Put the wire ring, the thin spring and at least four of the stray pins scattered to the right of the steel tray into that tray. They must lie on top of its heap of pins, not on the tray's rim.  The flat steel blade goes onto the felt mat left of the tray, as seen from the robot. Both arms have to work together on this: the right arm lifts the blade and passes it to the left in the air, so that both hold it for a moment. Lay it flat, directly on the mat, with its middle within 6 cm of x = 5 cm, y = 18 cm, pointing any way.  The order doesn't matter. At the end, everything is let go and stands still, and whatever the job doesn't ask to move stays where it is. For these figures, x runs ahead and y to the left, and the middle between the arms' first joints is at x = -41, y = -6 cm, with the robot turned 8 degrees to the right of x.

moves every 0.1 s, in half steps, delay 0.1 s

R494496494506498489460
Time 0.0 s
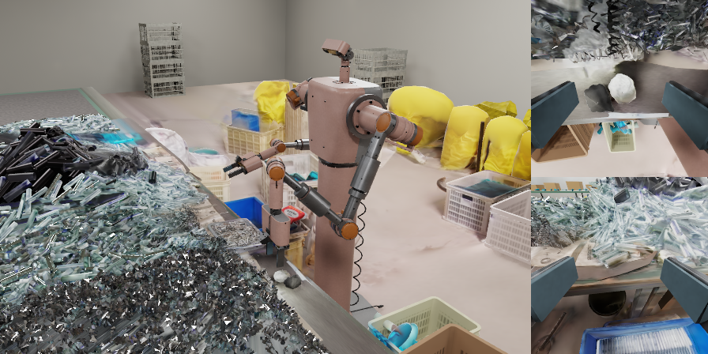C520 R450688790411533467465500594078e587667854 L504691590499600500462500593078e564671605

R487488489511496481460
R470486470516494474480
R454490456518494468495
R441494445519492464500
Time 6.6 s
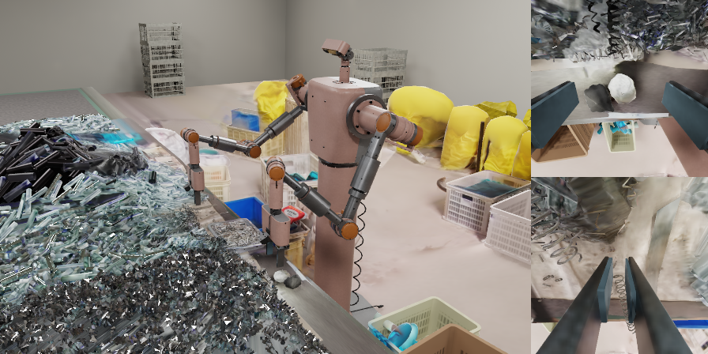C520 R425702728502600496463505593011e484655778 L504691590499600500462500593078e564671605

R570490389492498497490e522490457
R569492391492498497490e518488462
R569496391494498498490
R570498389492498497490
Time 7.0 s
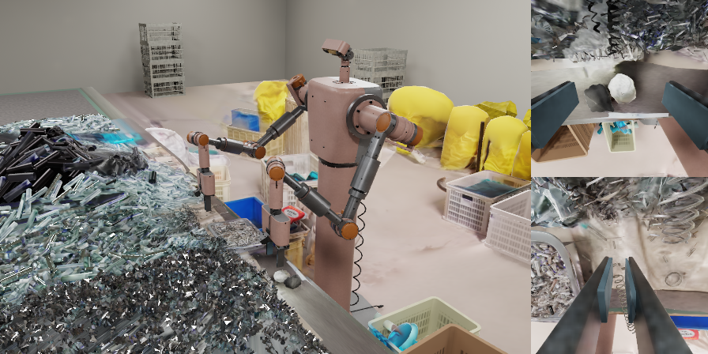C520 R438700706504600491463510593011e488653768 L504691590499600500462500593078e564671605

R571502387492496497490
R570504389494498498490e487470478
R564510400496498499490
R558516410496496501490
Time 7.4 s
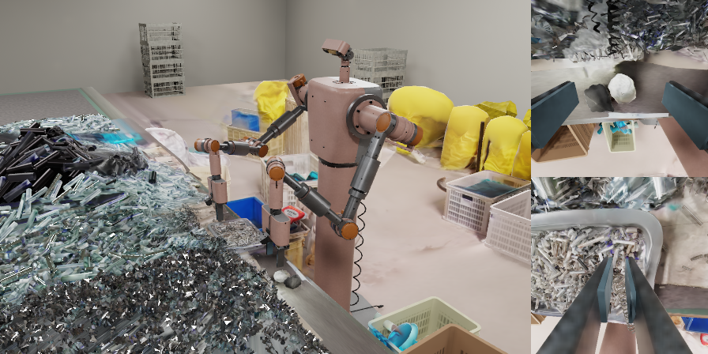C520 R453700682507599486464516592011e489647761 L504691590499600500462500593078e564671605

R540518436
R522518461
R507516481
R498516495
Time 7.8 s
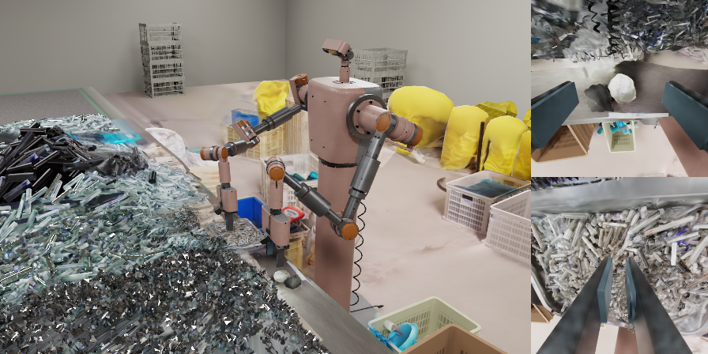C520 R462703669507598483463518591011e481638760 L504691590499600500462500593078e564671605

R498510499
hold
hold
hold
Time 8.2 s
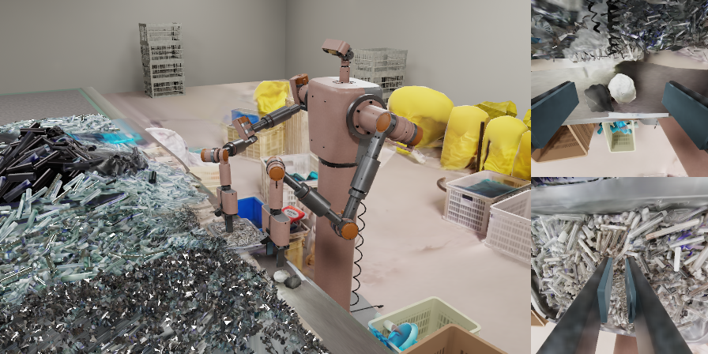C520 R462705669506599484462517591011e479635760 L504691590499600500462500593078e564671605

hold
R498488506500500500535
R496474511502500501535
R484474543504502501520
R474478571504502501500
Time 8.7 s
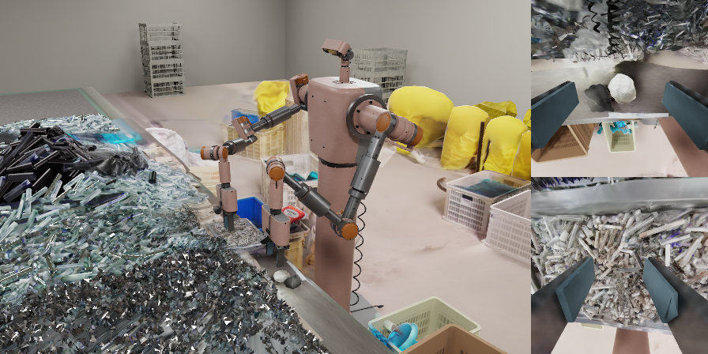C520 R461703670506599485462517591045e479635761 L504691590499600500462500593078e564671605

R462488599506502502500e481546570
R454496615508504503500e487554578
R455502620508506503500
R456506620509504503500
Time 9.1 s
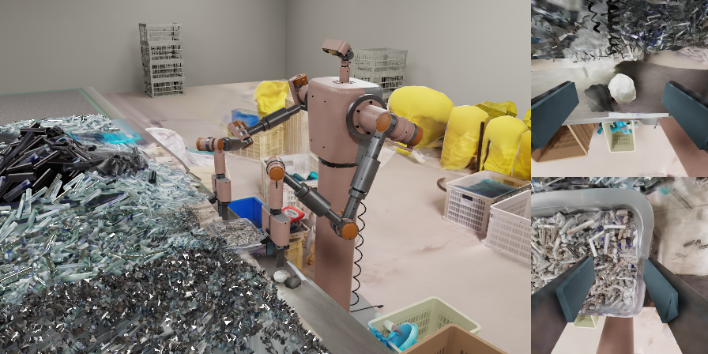C520 R453699692504599489465511593045e473643776 L504691590499600500462500593078e564671605

R456510620509504503500
R454514622509504503500e499540578
R457518614508504503500e509542569
R462522605506506502500
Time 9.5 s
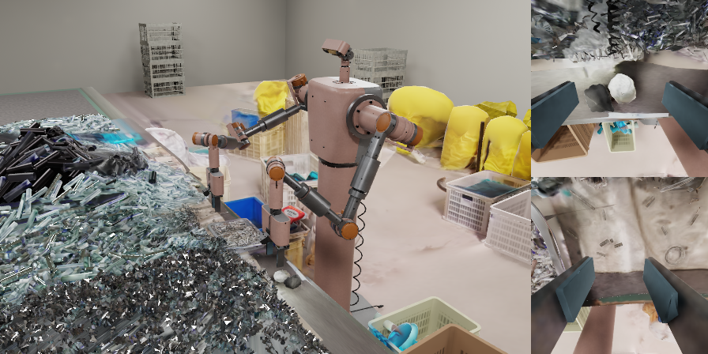C520 R444701716501600496466504594045e470649793 L504691590499600500462500593078e564671605

R471524579506504502500
R481522553
R490518528e513518511
R495516515e517520500
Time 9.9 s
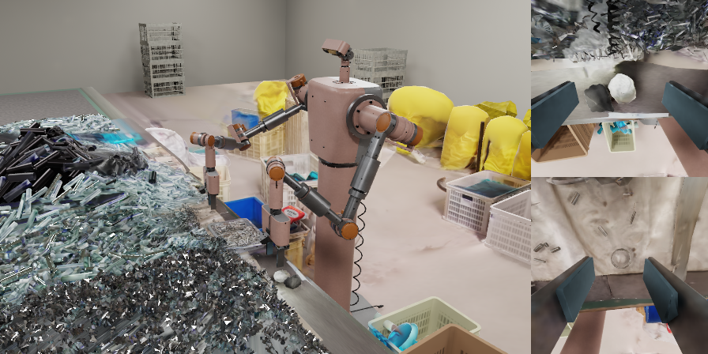C520 R438706731500600499468501595045e471654803 L504691590499600500462500593078e564671605

R501508504
hold
hold
hold
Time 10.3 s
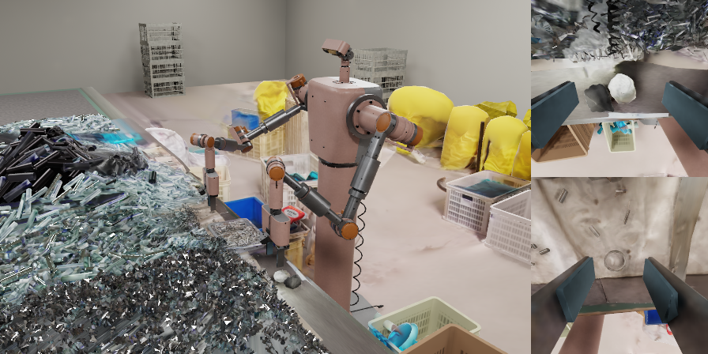C520 R438707732500600499469501595045e473656803 L504691590499600500462500593078e564671605

R500514494502500501493
R502526490502500501493
R503526492
R501524498
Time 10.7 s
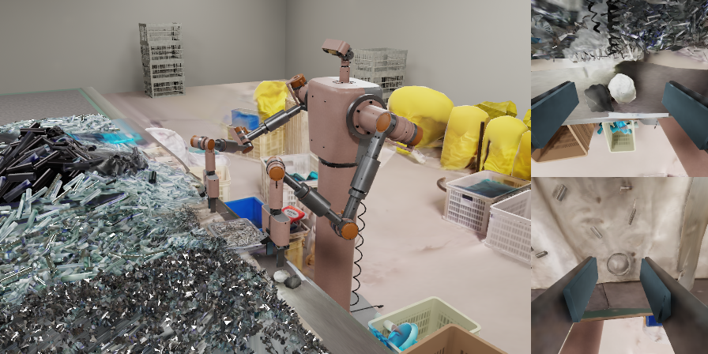C520 R438710731499600500469500595039e474657802 L504691590499600500462500593078e564671605

R500518500e515514495
R502512501e515514493
R501504498
hold
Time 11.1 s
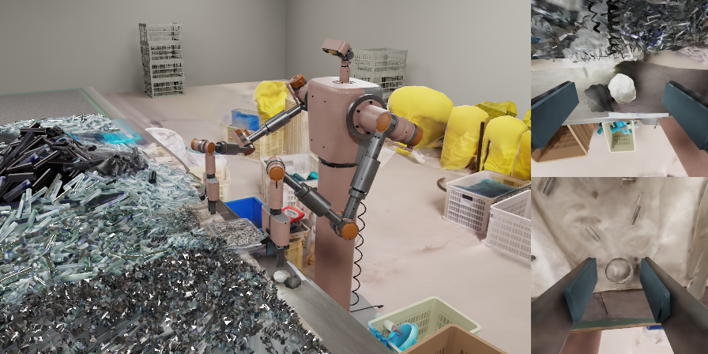C520 R438713731499600500468500595038e476659801 L504691590499600500462500593078e564671605

hold
hold
R502500501500500500462
R502498501500500500462
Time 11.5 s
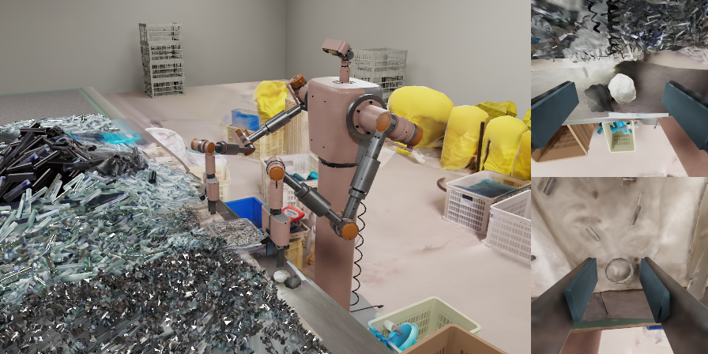C520 R438713730499600499468501595031e476659801 L504691590499600500462500593078e564671605

R502500501500500500477
R500500500500500500477
R500500500500500500477
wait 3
R500484500
R501466498
R519452471496500499490
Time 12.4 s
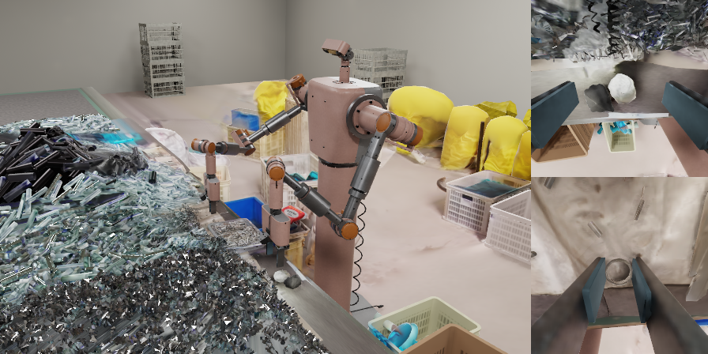C520 R439712731500600500468500595023e476658800 L504691590499600500462500593078e564671605

R536442443
R551452417494500500490e519496430
R560464405494500500490e530500422
R566478399492498497490
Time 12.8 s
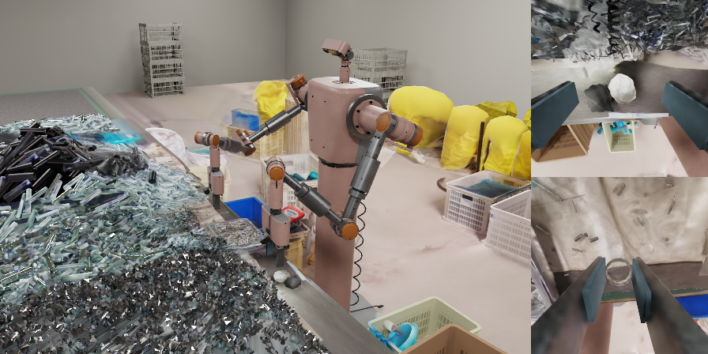C520 R446702718500600497469503595023e477656791 L504691590499600500462500593078e564671605

R567486397492498497490
R567494397492498497490
R566500399492498499490
R561508407494500500490
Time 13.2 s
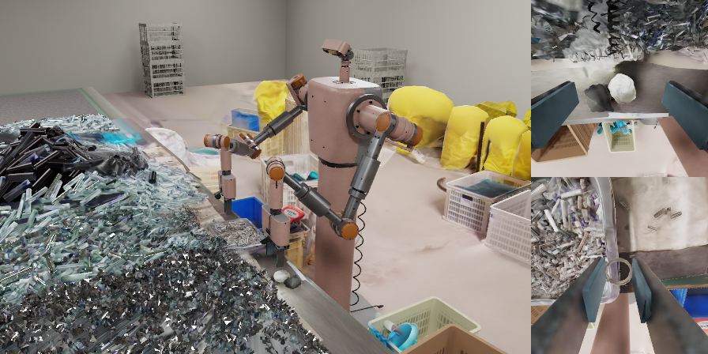C520 R460700698502600492469508595023e484655776 L504691590499600500462500593078e564671605

R555514418494498498490
R540516442
R526518465
R513516481
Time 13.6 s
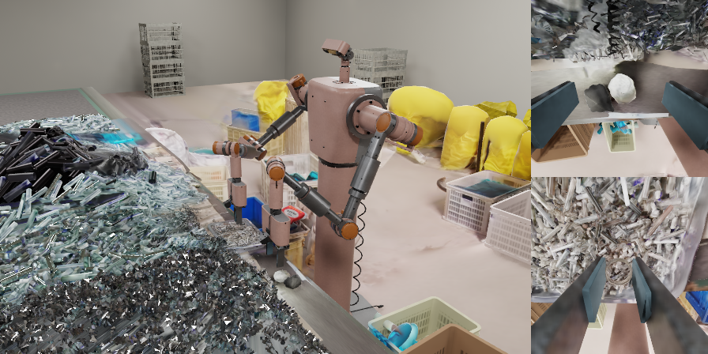C520 R470703683503599488468512594023e490654767 L504691590499600500462500593078e564671605

R508514490
R503508497
R501502498
hold
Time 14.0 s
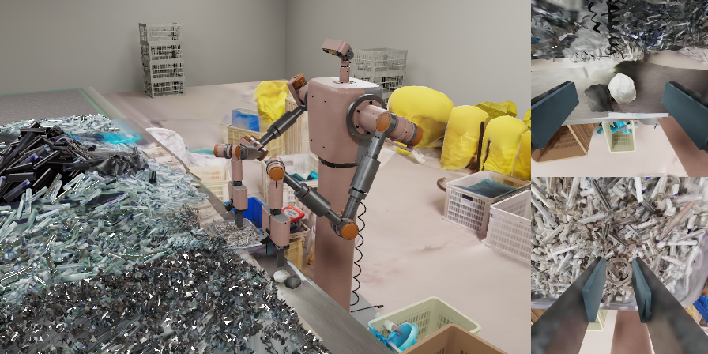C520 R470704682502599488468512594023e491654766 L504691590499600500462500593078e564671605

hold
R496484501499494502514
R492470504499486502513
R459466519503464503507
R426464533505448504500
